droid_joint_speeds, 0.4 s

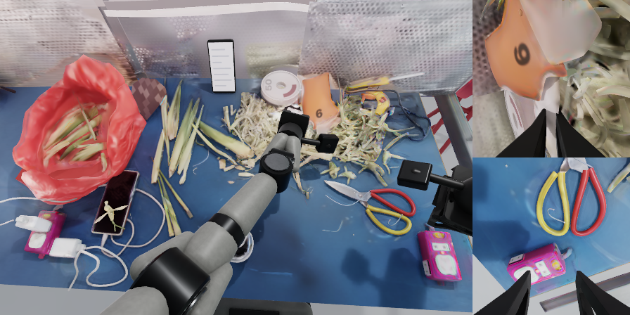R joints -28 84 -36 -129 6 55 -60, 371 -337 135, 0 0 -100, 90 -44 0, 40. L joints -23 -19 -29 -43 -80 14 -12, 640 -104 48, 81 -27 -52, -50 15 -85, 8. Camera 227 0 638, 45 8 -89, 5 -100 -6

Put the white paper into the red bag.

[0.00, 0.00, 0.00, 0.00, 0.00, 0.00, 0.00, 0.54, 0.08, 0.26, -0.29, -0.41, 0.21, 0.15, -0.14, 0.98]
